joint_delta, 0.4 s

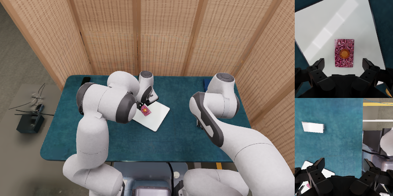R joints 1 -39 0 -155 0 112 45, 316 -247 293, -7 1 -100, -100 -1 7, 85. L joints -17 23 -2 -125 2 147 73, 529 70 65, -1 1 -100, -67 74 1, 85. Camera -148 37 1136, 57 2 -82, 7 -100 3

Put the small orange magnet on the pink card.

L507381493435491452507501
